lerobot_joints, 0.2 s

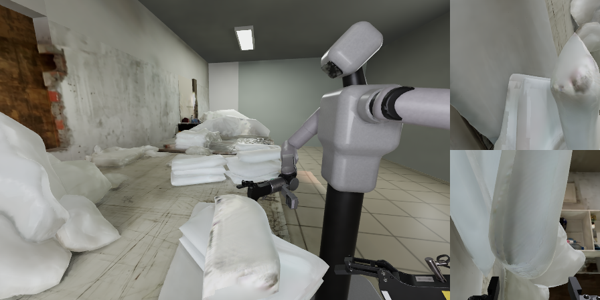R joints 37 19 -94 -92 -40 40 -19, 409 168 122, 76 65 -2, 2 1 100, 70. L joints 79 36 -58 -97 -122 58 -19, 179 499 124, 77 -38 -52, 47 -23 86, 70. Camera 350 794 426, 18 -96 -20, -98 -18 0
{"right_j1.pos": 36.8, "right_j2.pos": 19.1, "right_j3.pos": -93.8, "right_j4.pos": -91.9, "right_j5.pos": -39.7, "right_j6.pos": 40.1, "right_j7.pos": -19.0, "right_grip.pos": 99, "left_j1.pos": 78.7, "left_j2.pos": 36.2, "left_j3.pos": -57.9, "left_j4.pos": -96.9, "left_j5.pos": -122.2, "left_j6.pos": 57.7, "left_j7.pos": -19.0, "left_grip.pos": 99}

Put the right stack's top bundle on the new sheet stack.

{"right_j1.pos": 36.7, "right_j2.pos": 21.7, "right_j3.pos": -93.9, "right_j4.pos": -94.0, "right_j5.pos": -39.8, "right_j6.pos": 39.6, "right_j7.pos": -19.6, "right_grip.pos": 100, "left_j1.pos": 78.7, "left_j2.pos": 36.2, "left_j3.pos": -57.9, "left_j4.pos": -96.9, "left_j5.pos": -122.2, "left_j6.pos": 57.7, "left_j7.pos": -19.0, "left_grip.pos": 100}
